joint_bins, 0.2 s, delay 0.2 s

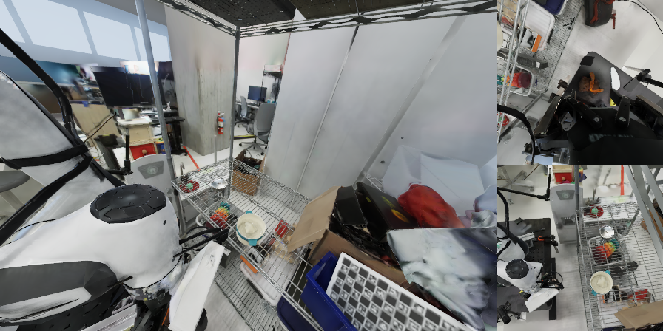R joints -48 9 11 -162 -14 170 -148, 295 -199 95, 0 -1 -100, -83 -56 1, 81. Camera 302 -380 576, 65 57 -50, 70 -70 11

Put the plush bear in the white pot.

137 141 116 132 118 137 141 236
